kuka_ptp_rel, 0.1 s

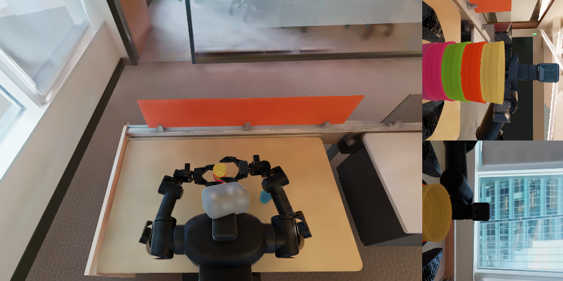R joints -11 -26 12 -116 -29 22 68, 382 12 347, 0 100 -1, 100 0 2, 92. L joints -6 22 -13 -103 21 10 -73, 383 -10 264, 0 -100 0, -100 0 -1, 75. Camera -135 28 1430, 55 2 -84, -1 -100 -2

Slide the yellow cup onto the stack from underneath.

R: GRIP(88.1)
L: GRIP(34.1)
